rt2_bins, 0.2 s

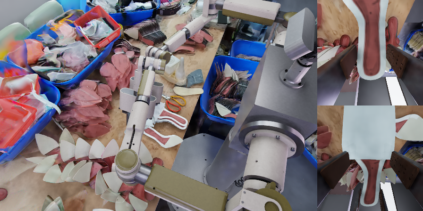R 479 52 199, -4 45 -89, -99 -12 -2, 71. L 464 156 240, -3 42 -91, -100 -3 2, 52. Camera 175 547 1073, 24 -53 -81, -91 -41 0

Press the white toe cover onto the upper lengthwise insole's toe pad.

0 127 129 129 129 128 129 39 128 128 128 128 128 128 177
